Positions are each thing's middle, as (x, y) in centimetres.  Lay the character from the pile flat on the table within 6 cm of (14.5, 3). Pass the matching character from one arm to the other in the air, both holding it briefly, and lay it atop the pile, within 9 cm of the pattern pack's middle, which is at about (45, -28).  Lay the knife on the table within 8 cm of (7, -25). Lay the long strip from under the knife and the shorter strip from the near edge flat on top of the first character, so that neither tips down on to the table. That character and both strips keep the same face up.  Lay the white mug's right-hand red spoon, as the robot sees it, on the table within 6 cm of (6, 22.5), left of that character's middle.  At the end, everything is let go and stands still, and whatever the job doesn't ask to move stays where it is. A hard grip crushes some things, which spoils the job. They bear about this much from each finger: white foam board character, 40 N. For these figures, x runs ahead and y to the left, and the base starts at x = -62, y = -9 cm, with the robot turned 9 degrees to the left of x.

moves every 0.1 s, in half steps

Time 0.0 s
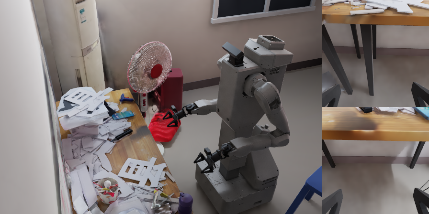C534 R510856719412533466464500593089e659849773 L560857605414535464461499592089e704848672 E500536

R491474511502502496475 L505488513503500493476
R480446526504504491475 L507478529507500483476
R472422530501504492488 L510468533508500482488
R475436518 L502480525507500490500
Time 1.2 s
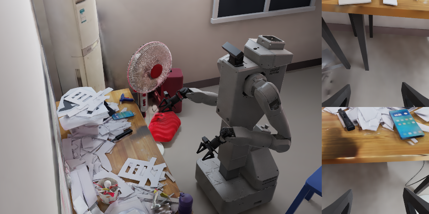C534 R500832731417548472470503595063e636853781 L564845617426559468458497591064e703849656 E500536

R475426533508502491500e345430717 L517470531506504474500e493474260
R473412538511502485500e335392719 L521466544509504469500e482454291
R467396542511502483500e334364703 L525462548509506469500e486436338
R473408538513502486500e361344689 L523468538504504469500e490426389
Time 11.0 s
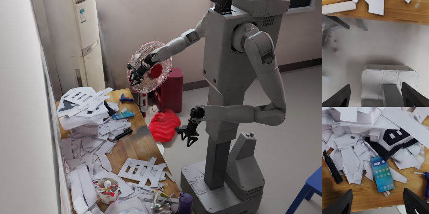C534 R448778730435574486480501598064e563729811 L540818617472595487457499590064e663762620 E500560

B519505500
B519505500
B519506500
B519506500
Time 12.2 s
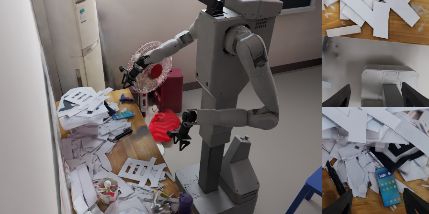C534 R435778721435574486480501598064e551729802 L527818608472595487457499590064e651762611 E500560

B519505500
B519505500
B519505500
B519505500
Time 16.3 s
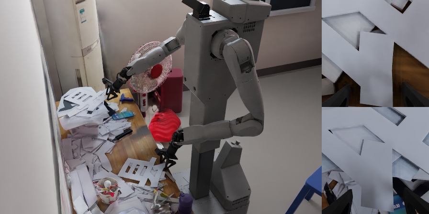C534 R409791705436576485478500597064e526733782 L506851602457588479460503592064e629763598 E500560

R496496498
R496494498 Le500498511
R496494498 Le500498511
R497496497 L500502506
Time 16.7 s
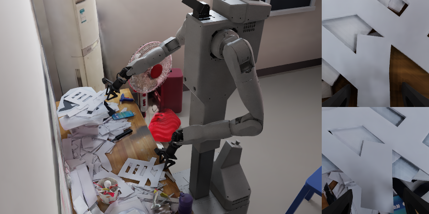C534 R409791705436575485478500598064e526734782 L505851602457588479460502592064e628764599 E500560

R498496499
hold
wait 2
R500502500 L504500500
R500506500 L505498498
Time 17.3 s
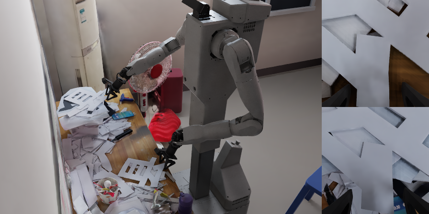C534 R409791705436575485478500598064e526734782 L505851602456588479460502592064e629764599 E500560

R500506500 L507500499
L504498500
R501496498 L504498502
R501496498 L504498502
R499496497 L504498500
R498496499
R500496500
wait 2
R500498500500500500494 L499498502500500500494
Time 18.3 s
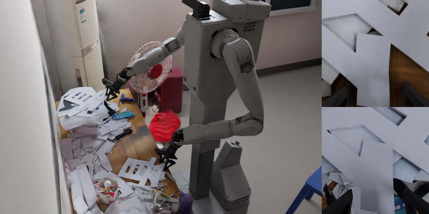C534 R409792705436575485478500598063e526734782 L505851602456588479460502592063e629763599 E500560

R501498498500500500494 L497498501500500500494
R500496500500500500489 L497498501500500500489
R500498500500500500489 L497498501500500500489
R500498500500500500489 L497498501500500500489
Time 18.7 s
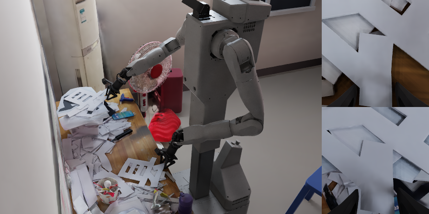C534 R409792705436575485478500598047e526734782 L506851602457588478460503592047e629763599 E500560

R500496500500500500489 L496498500500500500489
R500496500500500500489 L496498500502500501489
R500498500500500500489 L495498502502502501489
R500490500500500500489 L500468496502502501489
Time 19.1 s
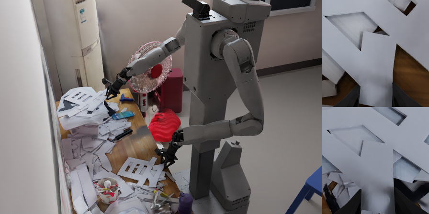C534 R409792705436575485478500598039e526734782 L506851601458588478460503592039e630763599 E500560

R500480500500500500494 L504440491502500501494
R502480501500500500494 L505436489501500503494
R500474500500500500494 L505436474496496505494
R499474502500500500505 L509432463497494503505e532486507
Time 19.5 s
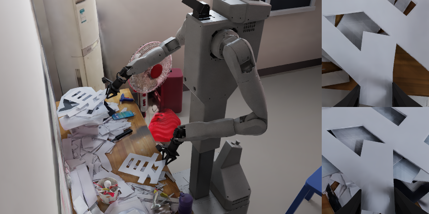C534 R409789705436575485478501598039e526734782 L508841600458589480460502592039e634762598 E500560

R499476502 L507438464497494503500e528488512
R499476502 L512448462498490506500
R501478503 L511454459498486506500
R501478503e490480513 L515458461498486504500
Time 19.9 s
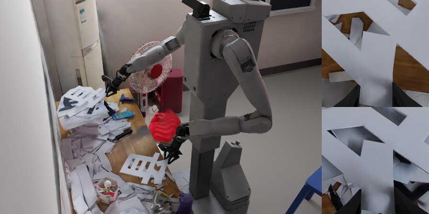C534 R409785705436575485478501598039e526732783 L512833591459588476454502589039e640760600 E500560

R499484502e488480512 L506470470497490503500
R497486503 L500474480498494504500
R497484501 L500474478498492504500
R499484497 L503472477498492504500e508496523
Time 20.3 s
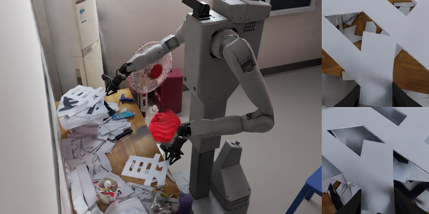C534 R409784705436576485478501597039e525730784 L514829586459588474449502586039e642759601 E500560

R499486497 L502476475497494503500e505496524
R498488499 L499480487497496503500
R497488501 L498480490499496502500
R497486501e490482509 L497478486498496504500
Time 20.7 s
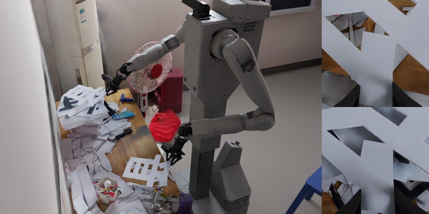C534 R410783705436576485478501597039e524730785 L515828584460587473447502585039e643758604 E500560

R497486501e489482511 L495478485498494504500
R494482504 L499480482497494503500
R496486500 L497482486
R496488498 L494486493
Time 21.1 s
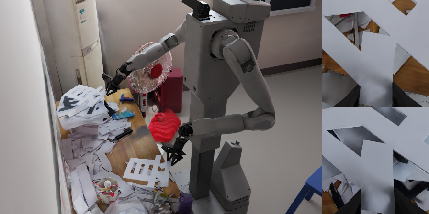C534 R410783705437576485477501597039e523728786 L515826582460587471445502583039e643758604 E500560

R496490500 L493488495
R496490500 L493488495
R496490500 L493488495
R496490498 L493488495
R498492499 L493488495
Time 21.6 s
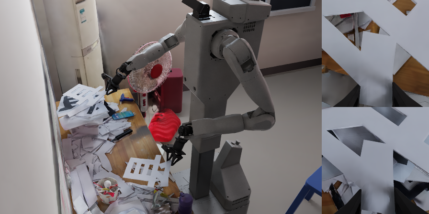C534 R409782705436576485478500597039e523728786 L515826582460587471445502583039e643758604 E500560

R500496500 L496492498
L498494499
L499496497
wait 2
R528500486501498498500
R554498471501494498500
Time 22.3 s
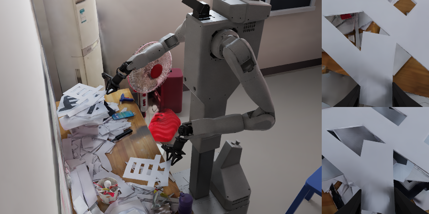C534 R411780704436575485477500597039e524728786 L515825581460587471444502583039e643758605 E500560

R572502459499492497500
R550506474
R549506477501496498500
R559500468500494500500
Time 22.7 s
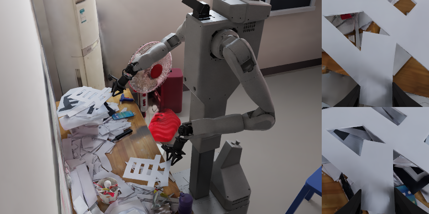C534 R422781698437576483474500597039e528728788 L515825581460587471444502583039e643758605 E500560

R570500462500494500500
R551504472e528514495
R550504474501496498500e530518491
R562504467501494498500
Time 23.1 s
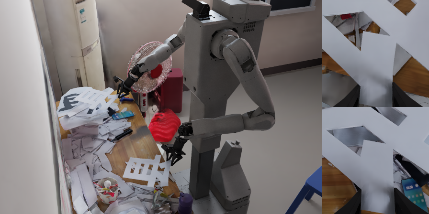C534 R432781692437576481471500596039e532730787 L515825581460587471444502583039e643758605 E500560

R571500461501492498500
R549500471501494498500
R550504474499494497500e533518490
R558502470501494498500e540522487
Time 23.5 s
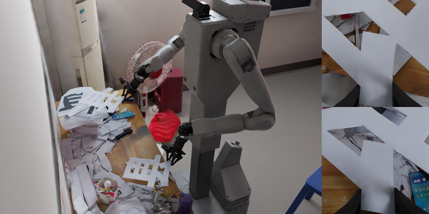C534 R442780686438576479467500594039e537732787 L515825581460587471444502583039e643758605 E500560

R572502463
R554502469499494497500
R551502472499494497500
R553498472502494501500e537518485
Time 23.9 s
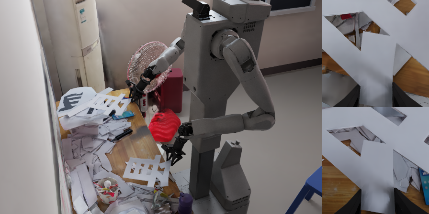C534 R453781681439576477464500593039e543735785 L515825581460587471444502583039e643758605 E500560

R565498465502494501500e548526479
R557504468
R558506470500494496500
R556498471501494498500
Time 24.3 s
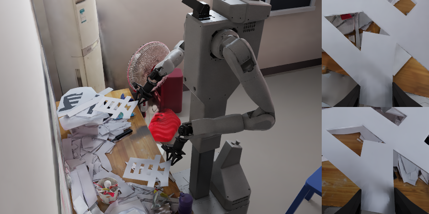C534 R464781674441577475461500592039e550739782 L515825581460587471444502583039e643758604 E500560

R563494464500494500500e550522475
R547498472e550524474
R558506470500496496500
R563504468502494496500
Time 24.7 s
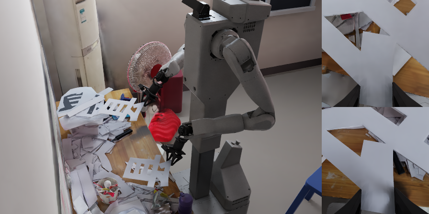C534 R475781668442577473458500591039e557742778 L515825581460587471444502583039e643758604 E500560

R566496463500494500500e555518473
R547496472e556518471
R553510472499496497500
R560516467499492497500
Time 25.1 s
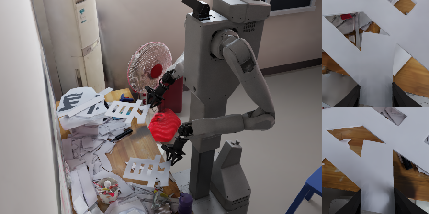C534 R485782663443577472455499589039e565745774 L515825581460587471444502583039e643758604 E500560

R565518465501490498500e551508476
R542510477e556510471
R544530477
R527526488
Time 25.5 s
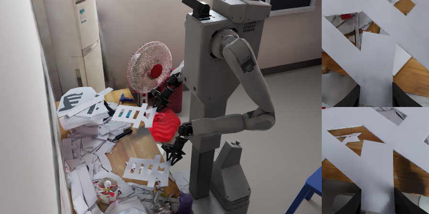C534 R494785657444577469451499587039e572747771 L515825581460587471444502583039e643758604 E500560

R510514496
hold
R498496499
R501496498
R501496498
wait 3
R502528496
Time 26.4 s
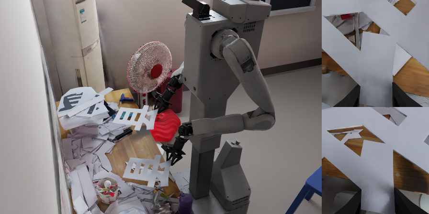C534 R495787657444577469451500587039e573747771 L515825581460587471444502583039e643758604 E500560

R504558495
R505576498501498498500
R507576499e528506479
R501572498e535508474
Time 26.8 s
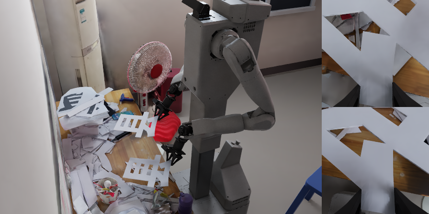C534 R495801656444577469450499587039e574747769 L515825581460587471444502583039e643758604 E500560

R508572497
R516576494
R507576499
R499570497e510510476
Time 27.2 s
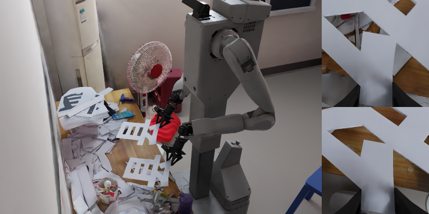C534 R498816655445578469450500587039e577749766 L515825581460587471444502583039e643758604 E500560

R498568495502498501500e512512472
R505572493
R504570495
R502570496
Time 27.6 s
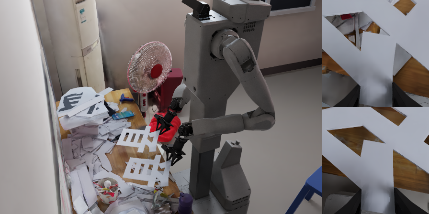C534 R498830655445578469450499587039e578752761 L515825581460587471444502583039e643758604 E500560

R500570496
R500564494
R500540496
R500532496
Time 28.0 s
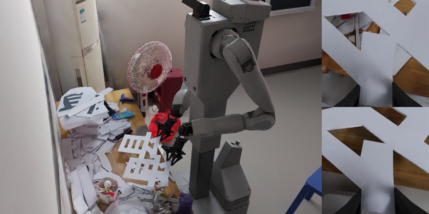C534 R499842655445578470450499587039e577754757 L515825581460587471444502583039e643758604 E500560

R498530495
R499530493
R501526498
R501520498
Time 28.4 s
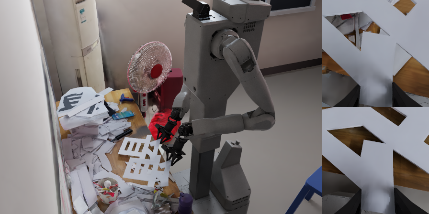C534 R499848654445578470450499587039e576756755 L515825581460587471444502583039e643758604 E500560

R501516498
R500514496
R500514496
R500514496
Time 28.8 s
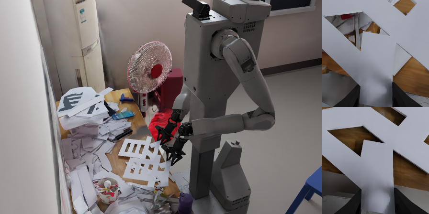C534 R499850653445578469450499587039e576756754 L515825581460587471444502583039e643758604 E500560

R499512497
R498506499
hold
hold
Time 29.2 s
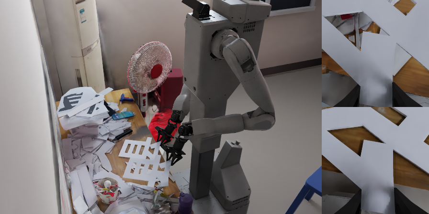C534 R499852654445578470450499587039e576757753 L515825581460587471444502583039e643758604 E500560

hold
hold
hold
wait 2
R500498500500498500516 L495496511500506500500
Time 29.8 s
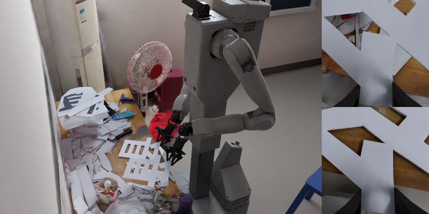C534 R499852653445578469450499587041e575757753 L515825581460587470444503583039e643758604 E500560

R500498500500498500516 L491496520500514500500
R502498501500500500510 L490494524500516500500
R501500503 L491494522500516500500
R497470501 L492494518500514500500
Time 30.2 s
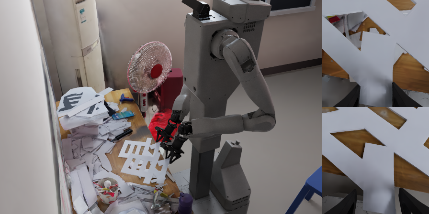C534 R499851653445577468449499586053e575757753 L513825586457587475453502588039e643758601 E500560

R492440499 L494494515500512500500
R491422496 L493494512500512500500
R495454502 L494496508500508500500
R497458503 L496496509500506500500
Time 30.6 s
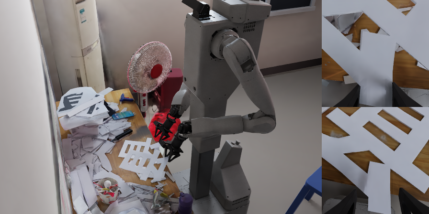C534 R496839651444576467449500586053e575755756 L512824588455587478459502591039e643758597 E500560

R495446502 L496496514500508500500e496494468
R490426498 L495494517503512499500e495494461
R490452498 L496494505500508500500
R485458494 L494494498497506501500
